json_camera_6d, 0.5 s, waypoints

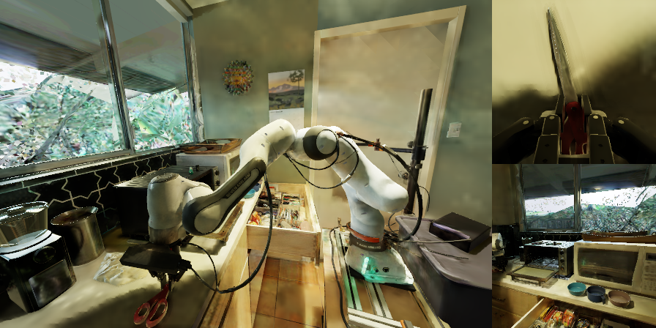R -240 370 535, -7 97 21, 99 10 -11, 22. Camera 486, -4 -98 -22
{"arm": {"position": [-0.240, 0.370, 0.535], "rotation": [0.131, -0.204, 0.970, 0.989, 0.095, -0.113], "gripper": 0.022}}

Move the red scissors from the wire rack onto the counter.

{"arm": {"position": [-0.246, 0.375, 0.532], "rotation": [0.144, -0.218, 0.965, 0.984, 0.137, -0.116], "gripper": 0.000}}
